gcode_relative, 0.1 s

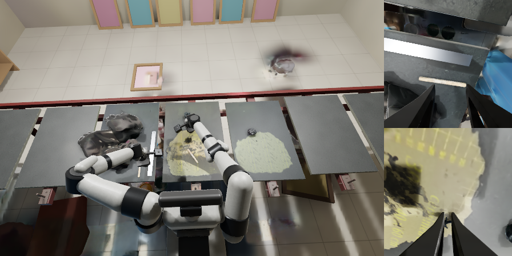R 574 0 12, 0 0 -100, 94 35 0, 9. L 322 265 102, 0 0 -100, -98 -19 0, 39. Camera -131 -14 1196, 53 1 -85, -3 -100 -2

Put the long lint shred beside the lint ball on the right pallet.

T1 G91 G1 X-0.9 Y2.2 Z4.2 A0.0 B0.0 C0.0 S2.1
T2 G91 G1 X0.0 Y0.0 Z0.0 A0.0 B0.0 C0.0 S39.5
